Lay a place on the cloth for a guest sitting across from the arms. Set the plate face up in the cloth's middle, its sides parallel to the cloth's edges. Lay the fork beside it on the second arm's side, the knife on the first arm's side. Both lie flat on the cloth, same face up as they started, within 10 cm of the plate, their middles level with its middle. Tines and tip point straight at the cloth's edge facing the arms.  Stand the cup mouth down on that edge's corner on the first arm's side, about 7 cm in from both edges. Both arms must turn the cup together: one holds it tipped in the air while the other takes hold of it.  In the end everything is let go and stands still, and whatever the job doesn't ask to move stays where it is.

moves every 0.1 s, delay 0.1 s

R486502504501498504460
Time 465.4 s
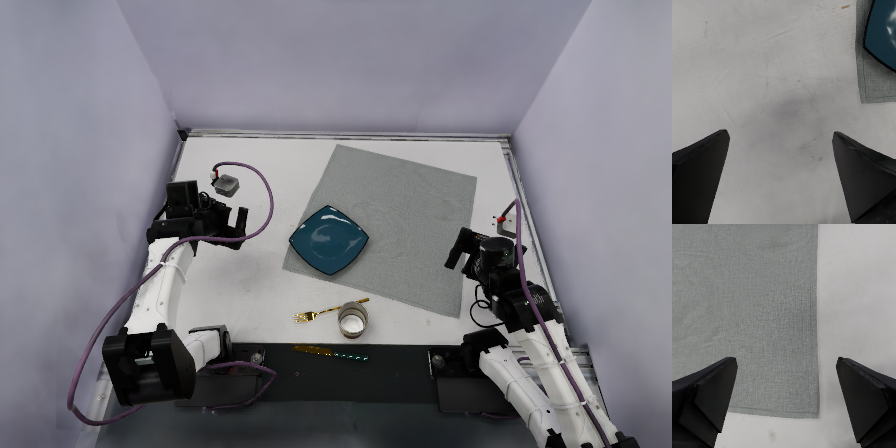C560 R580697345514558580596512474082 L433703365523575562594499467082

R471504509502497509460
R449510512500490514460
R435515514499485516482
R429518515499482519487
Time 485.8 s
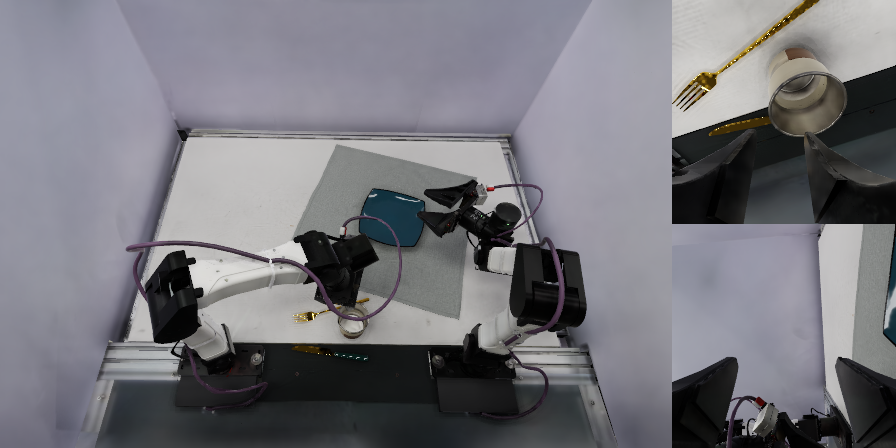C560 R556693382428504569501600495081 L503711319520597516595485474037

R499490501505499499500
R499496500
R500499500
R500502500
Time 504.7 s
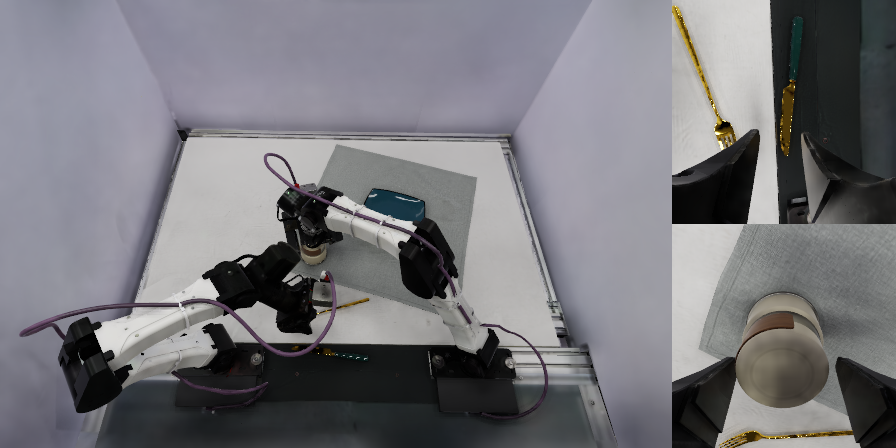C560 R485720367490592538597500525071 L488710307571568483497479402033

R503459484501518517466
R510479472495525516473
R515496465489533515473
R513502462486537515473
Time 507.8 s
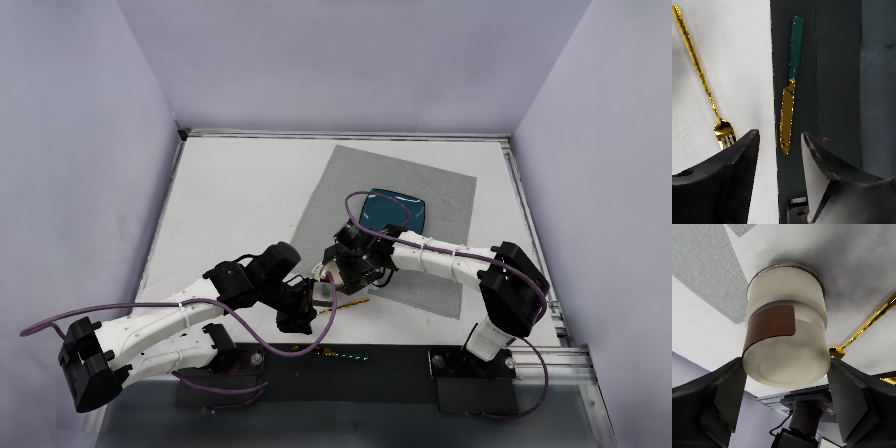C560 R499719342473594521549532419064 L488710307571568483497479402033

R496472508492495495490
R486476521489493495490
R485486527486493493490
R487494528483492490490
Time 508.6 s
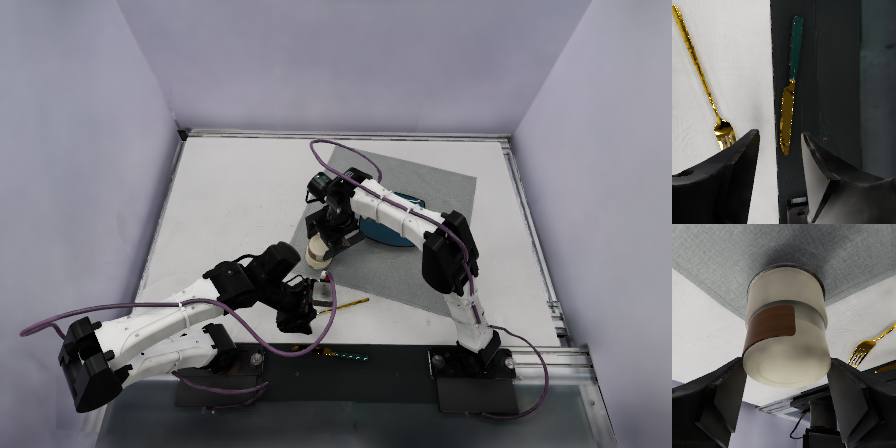C560 R486715364485599501559510420064 L488710307571568483497479402033

R492502513494496499490
R504501495493497498490
R504494492495498499490
R501489494497499502490
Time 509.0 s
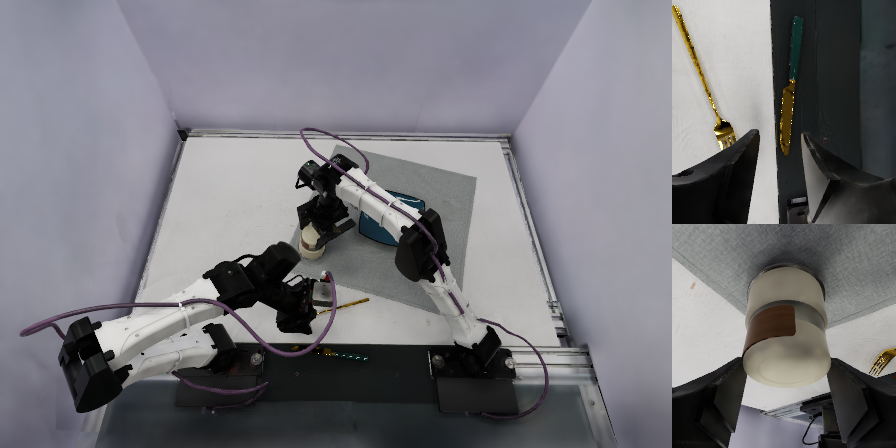C560 R484718369488599497561505421064 L488710307571568483497479402033

R500488495498499502490
R499488496498499503490
R499487497498499503490
R499489498499499503490
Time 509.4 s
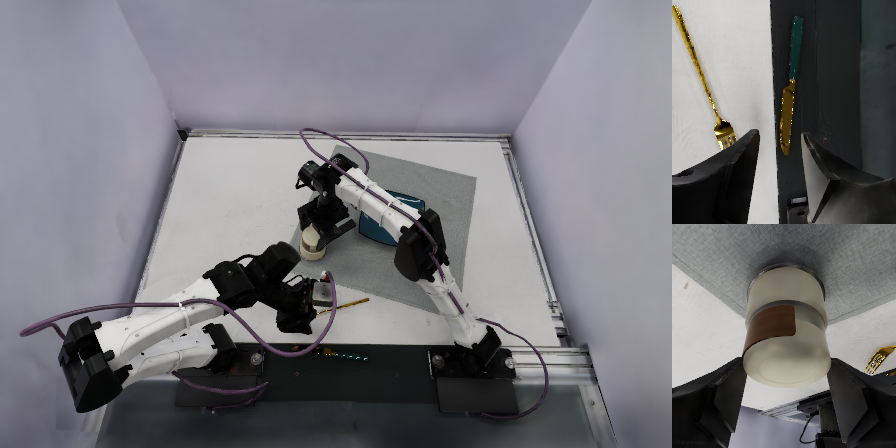C560 R484717368488599496561504421064 L488710307571568483497479402033

R499492499
R500497499
R500497499
R500497500
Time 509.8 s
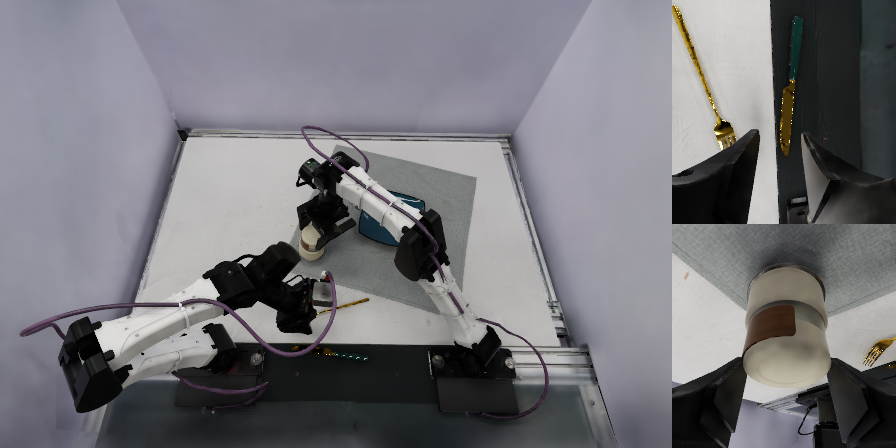C560 R484716368486599495562504421064 L488710307571568483497479402033

R500498501
R500498501
R500498501
R500498501
R500498501
R500498501
R500498501
R500498501
R500498501
R500498501
R500498500
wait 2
R499498501
R499498501
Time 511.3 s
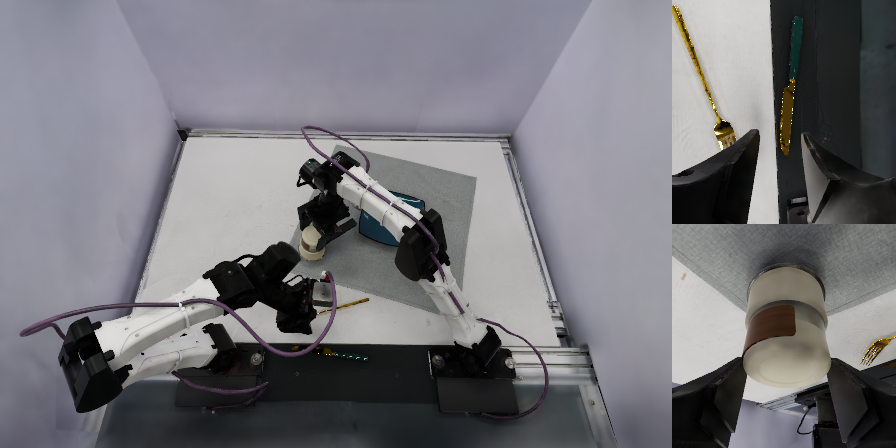C560 R485716367486599494562504421064 L488710307571568483497479402033

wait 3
R499504500500500499490
R499507500499501499490
R499510500
R499510500
R499512500498501498490
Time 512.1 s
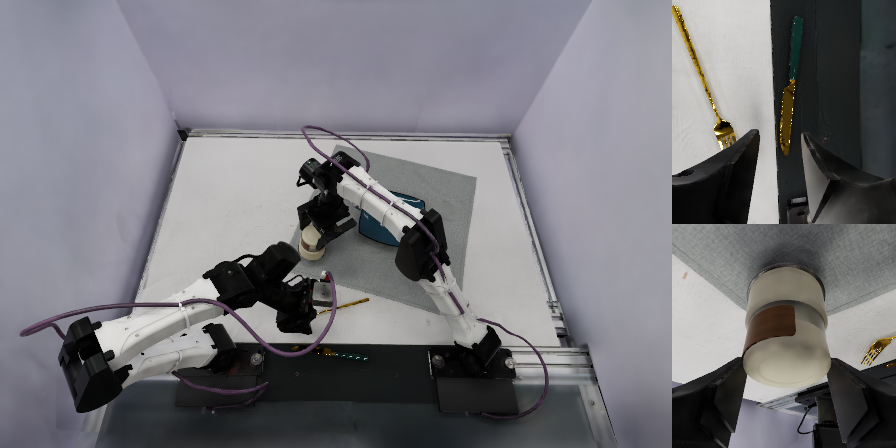C560 R485717367487599494562504421064 L488710307571568483497479402033

R498511501
R498513501498501498490
R498513501
R498513501
R497513501
R498513501
R498513501
R498513501
R498513501
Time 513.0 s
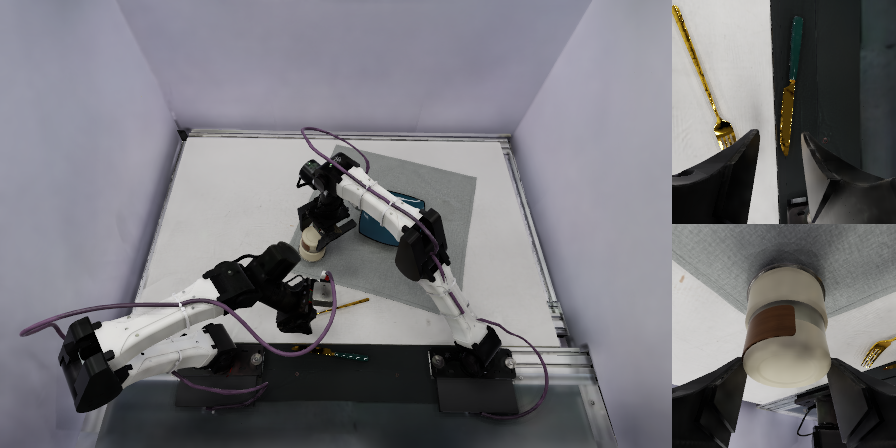C560 R484717368487599494562504421064 L488710307571568483497479402033

R498512501
R499508500
R499502500
hold
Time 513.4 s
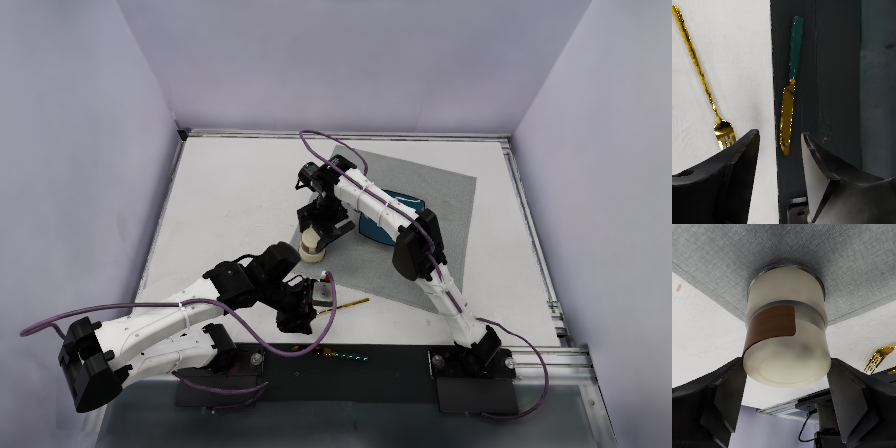C560 R484720368488599493562502421064 L488710307571568483497479402033

hold
hold
hold
R501501499
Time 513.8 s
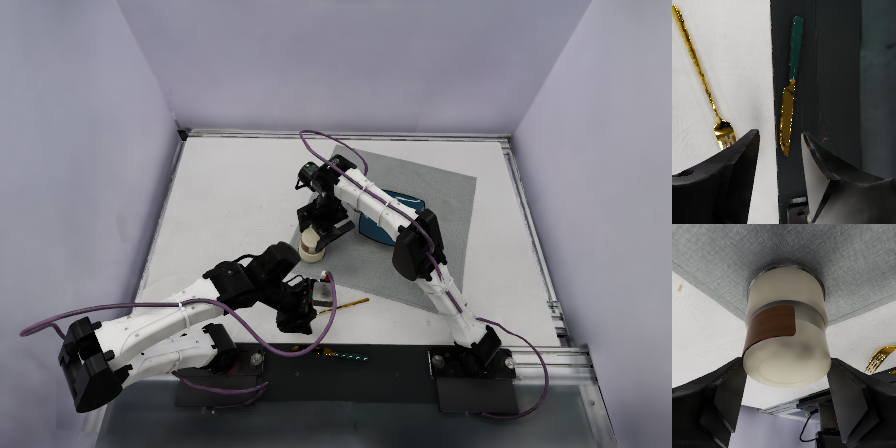C560 R484720368488599493561502421064 L488710307571568483497479402033

R501502499
R501502499499500499518
R501502499499499499518
R501502499499499499517
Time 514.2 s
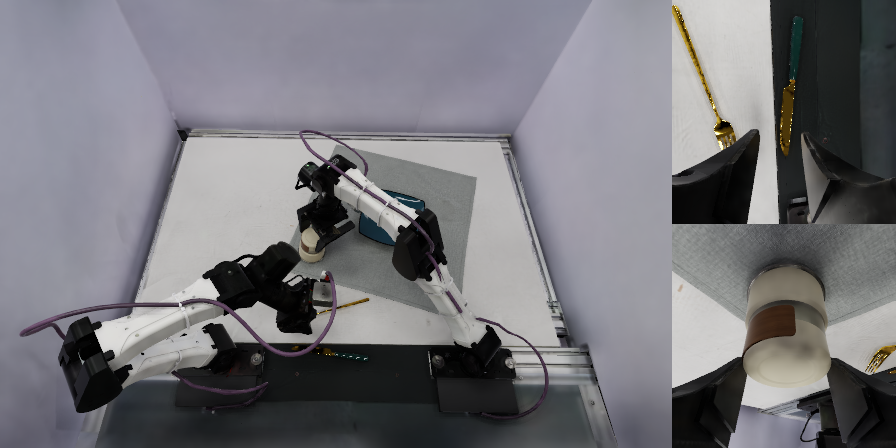C560 R483720369487599494561503421079 L488710307571568483497479402033

R503502497
R503492497501499500500
R502481499503499502500
R499470502506500506500
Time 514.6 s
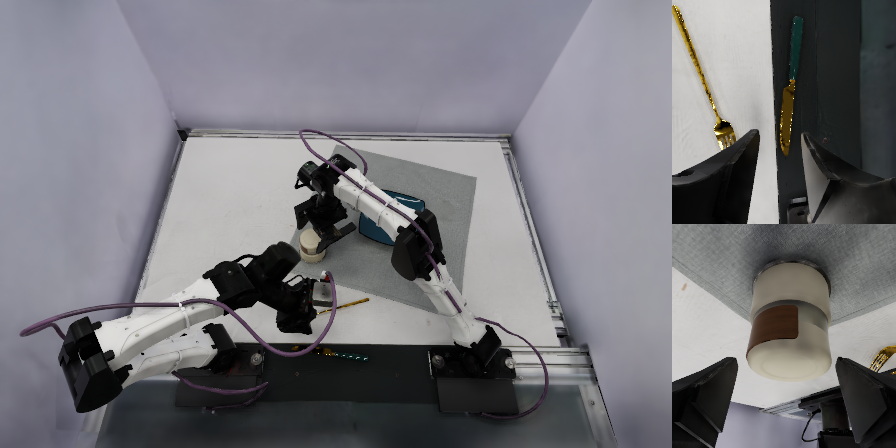C560 R483720369487599494561503421081 L488710307571568483497479402033

R497458504509501509500
R503456494510502509500
R509457484510502509500
R516469474508503507500
R517479471508503506500
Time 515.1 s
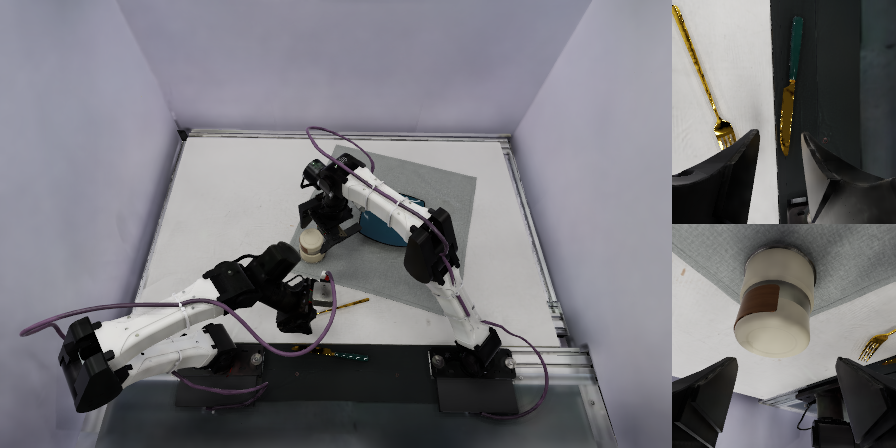C560 R489712363485599496559506420081 L488710307571568483497479402033

R513488472508503505500
R512497471508503504500
R512502473508504504500
R512504475508504504500
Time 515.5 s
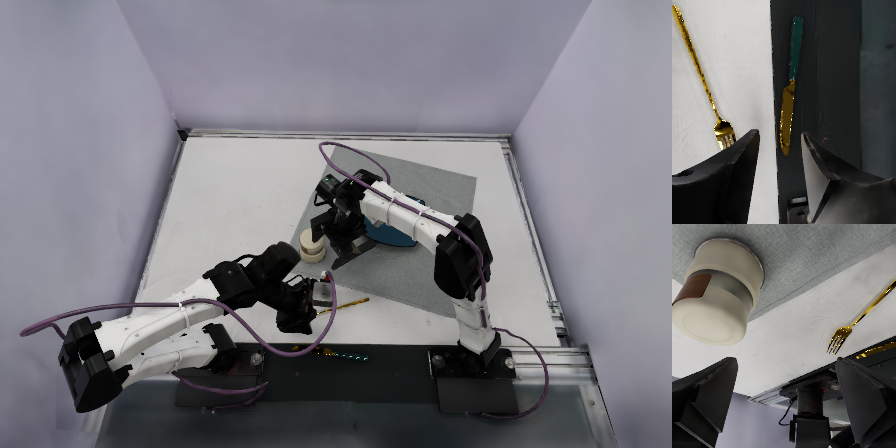C560 R496713351485599498557507418081 L488710307571568483497479402033

R511508477507504504460
R509513480507504504460
R509518480507504503466
R509521481506503502493
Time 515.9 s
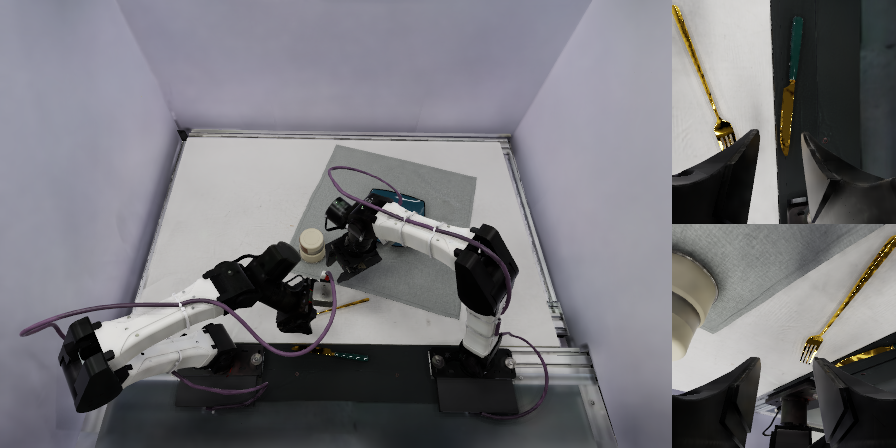C560 R502719341487599499555506417040 L488710307571568483497479402033

R507518484506502502500
R504514489506502503500
R503511492505502503500
R502507495505501503500
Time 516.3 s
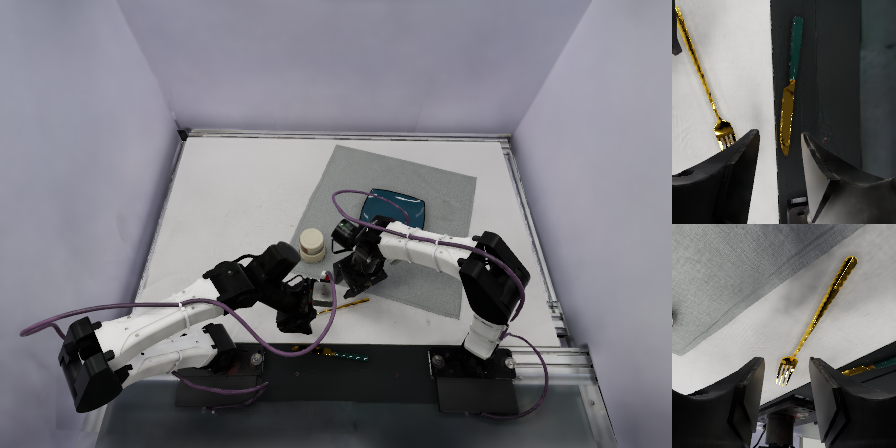C560 R506727334489599499554505416037 L488710307571568483497479402033

R501504496505501503500
R501502496505500503500
R501501496504500502500
R501501497504500502500
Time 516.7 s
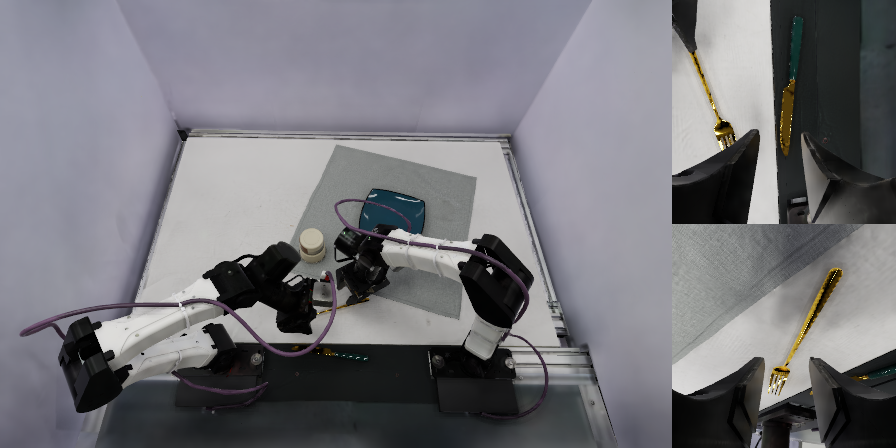C560 R507730332489599499553505415037 L488710307571568483497479402033

R502501497504500502500
R503502496504500501500
R503501496504499501500
R500498498504499502500
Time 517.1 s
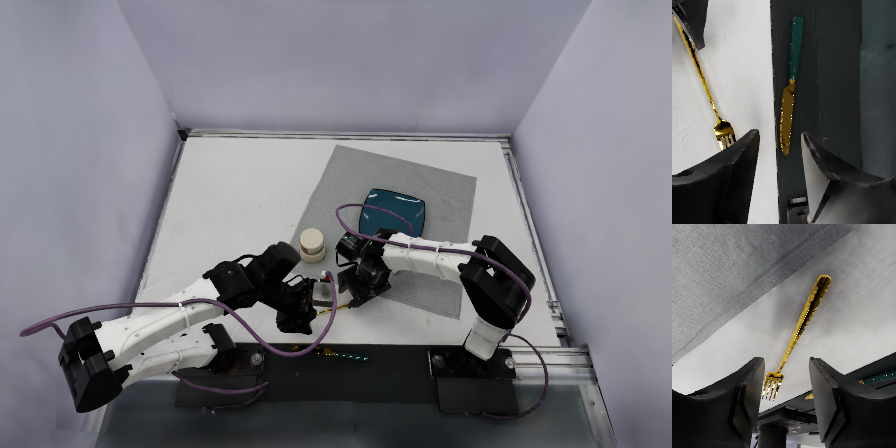C560 R509732331490599499553505415037 L488710307571568483497479402033

R500497500504499502500
R499496501504500502500
R499495501504500502500
R499495501504500502500
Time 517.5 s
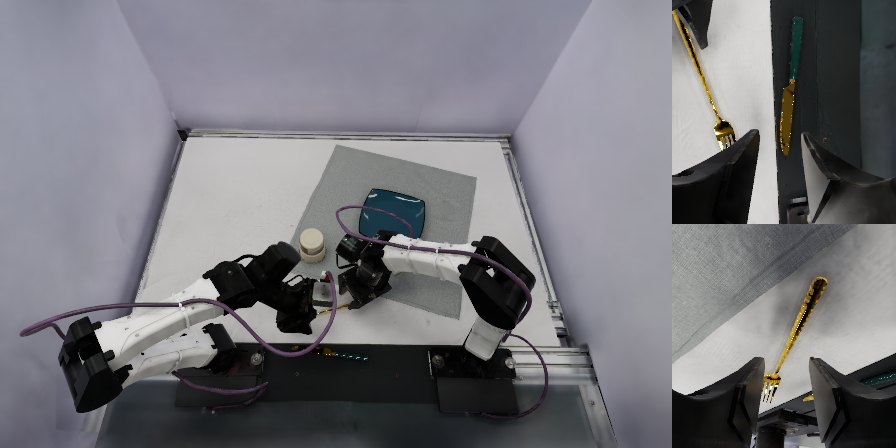C560 R508732330489599499553505415037 L488710307571568483497479402033

R499495501504499502500
R499496501503499502500
R499498501
hold
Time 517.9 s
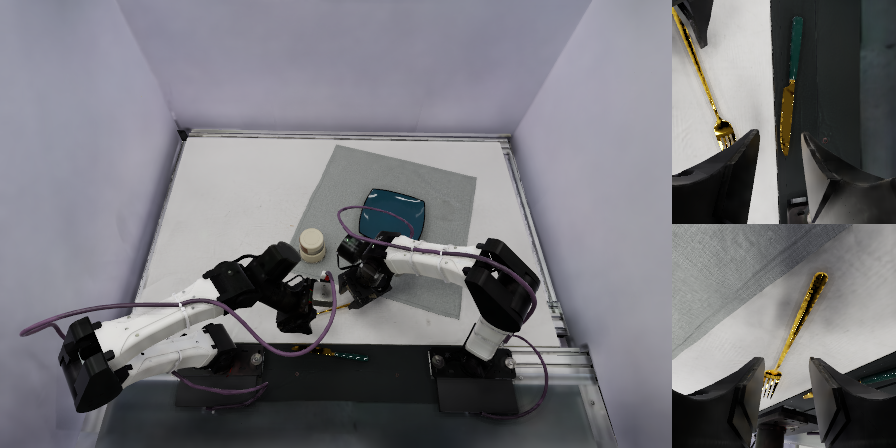C560 R508730330488599502553508416037 L488710307571568483497479402033

hold
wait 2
R502503499
R504505498499500498500
R506507497
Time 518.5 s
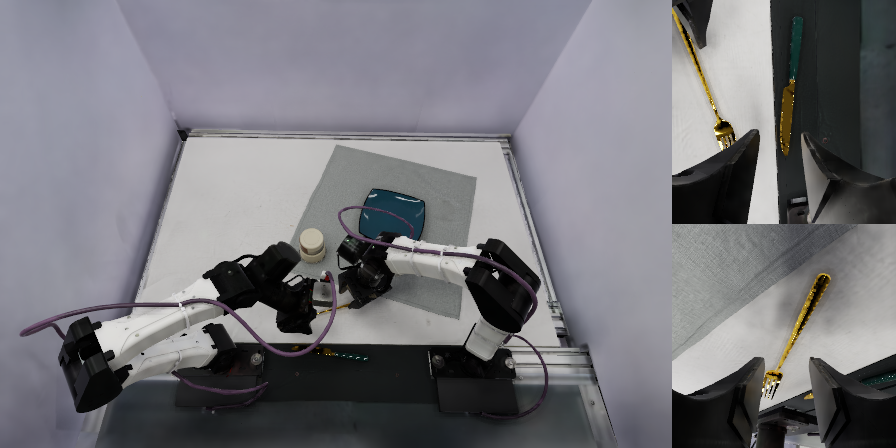C560 R509731330488599502553508416037 L488710307571568483497479402033

R504505498
R504508498498499497500
R503508499498499497500
R502509499498499497500
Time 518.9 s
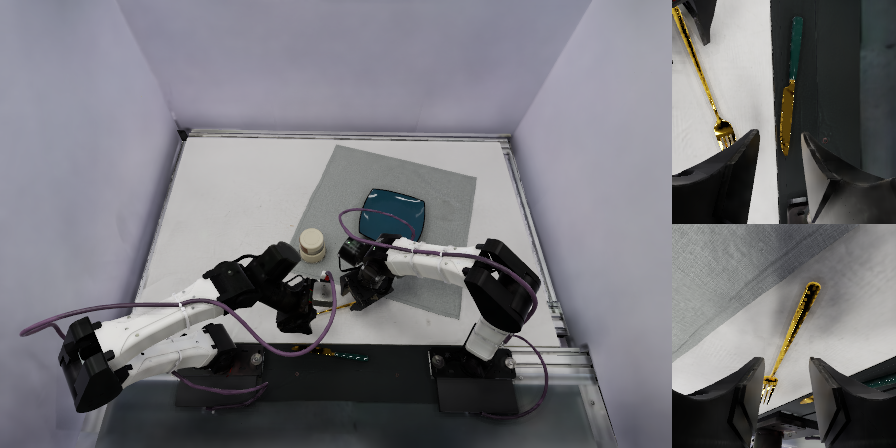C560 R510732330489599501553507416037 L488710307571568483497479402033

R503511499497499496500
R503514499497499496500
R503514498497499496500
R503514499497499496500
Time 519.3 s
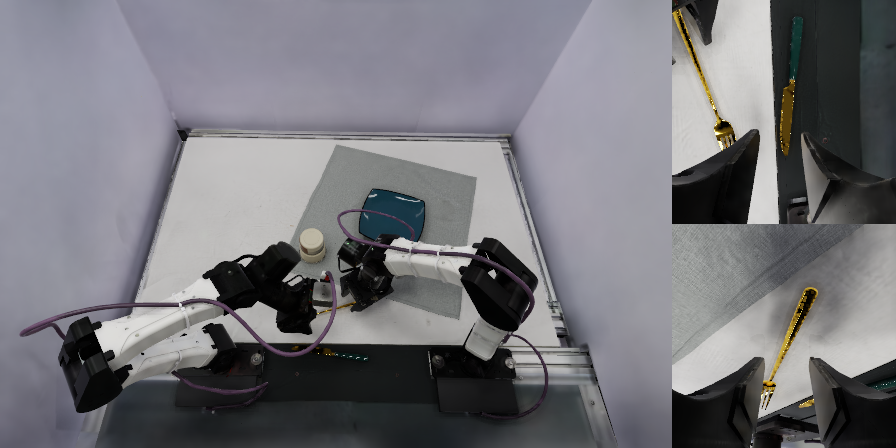C560 R510734330491600500553505416037 L488710307571568483497479402033

R504514498497499496500
R504513498497499496500
R504513498497499496500
R505514498497499495500
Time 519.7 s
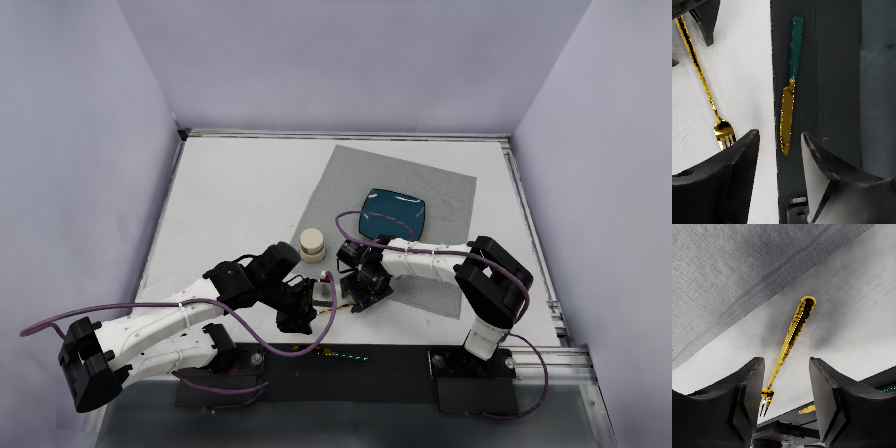C560 R510736329493600499553503416037 L488710307571568483497479402033

R504513498497499495500
R505514497497499495500
R505513497497499495500
R504511498497499496500
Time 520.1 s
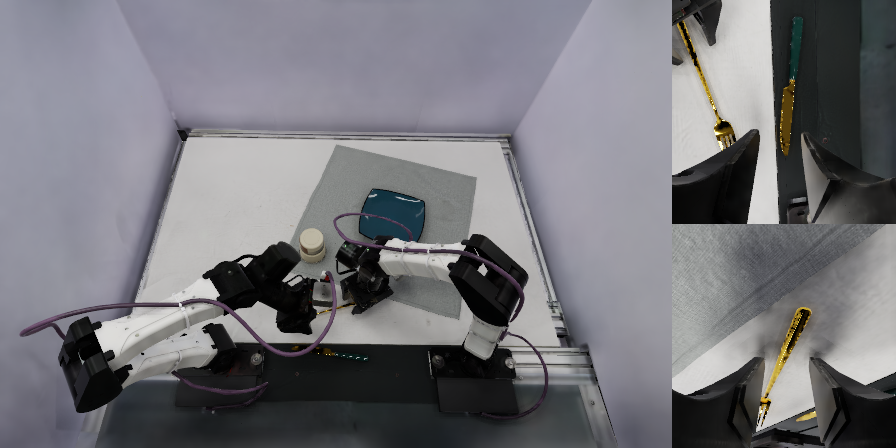C560 R511738329495600498553500415037 L488710307571568483497479402033

R505513497497499496500
R505513497496499495500
R500500500500500500500
hold
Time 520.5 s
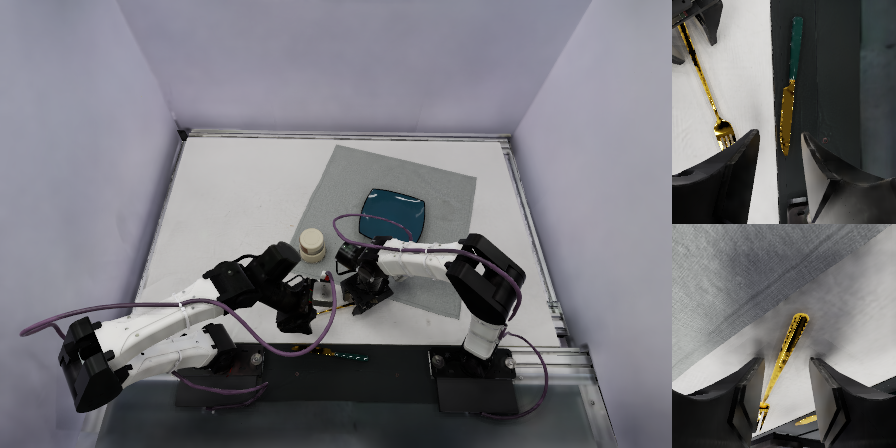C560 R511739329496600497553500416037 L488710307571568483497479402033

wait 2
R498496501501500501500
R497492502502500503500
R497494502
R499496501501500501500
R501500500
R502503499
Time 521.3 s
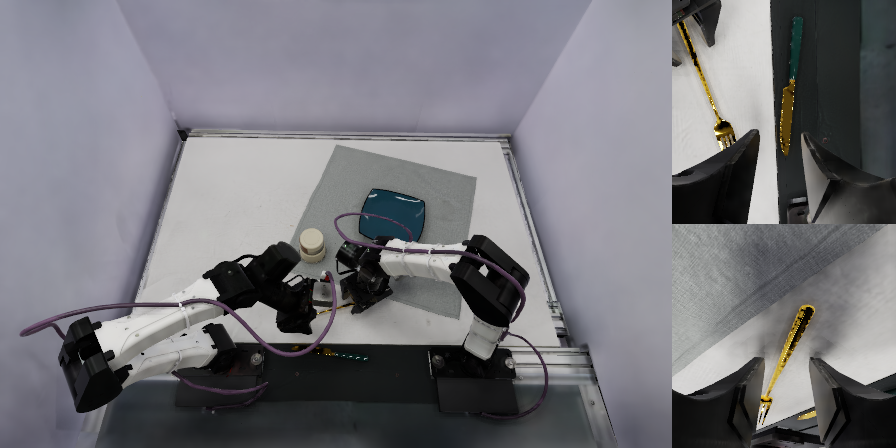C560 R511738329494600499554502416037 L488710307571568483497479402033

R502503499499500498463
R502503499499500498463
R502503499498500498477
R502503499
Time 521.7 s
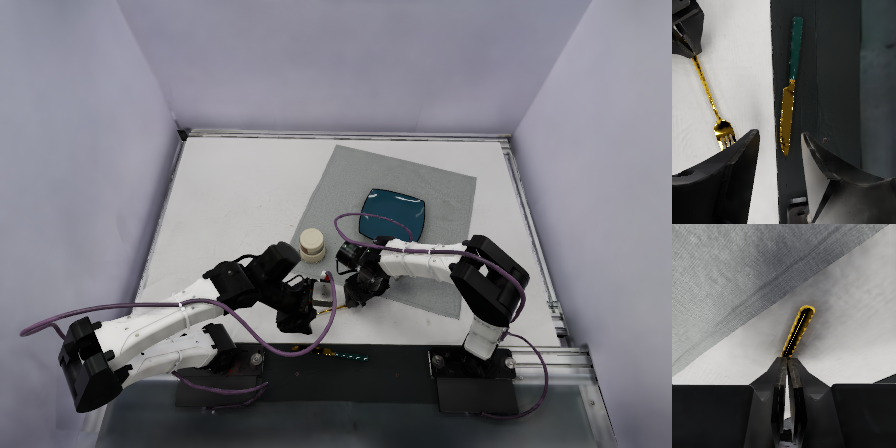C560 R511738329494600499554502416000 L488710307571568483497479402033

R502502499
R502502499
R502502499
R501502499
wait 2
